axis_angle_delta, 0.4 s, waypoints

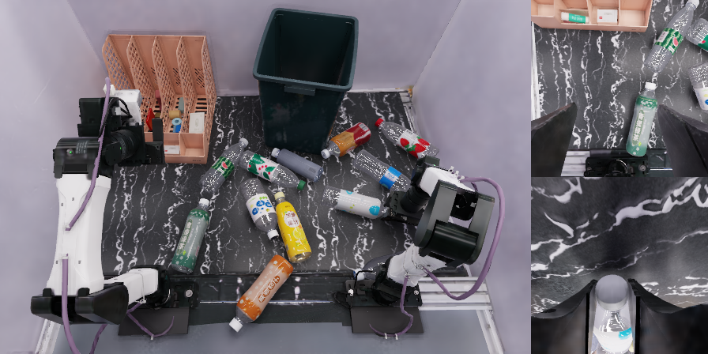R 236 -364 25, 0 0 -100, -95 31 0, 29. L 266 307 315, 70 1 -71, 1 -100 0, 88. Camera -178 13 947, 51 0 -86, 0 -100 0

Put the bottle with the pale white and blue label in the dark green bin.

right position: -0.4 0.2 1.8; rotation: -0.09 -0.65 0.75 0.5; gripper: 0.0
left position: 0.0 0.0 0.1; rotation: 0.45 -0.41 0.79 0.2; gripper: 8.9
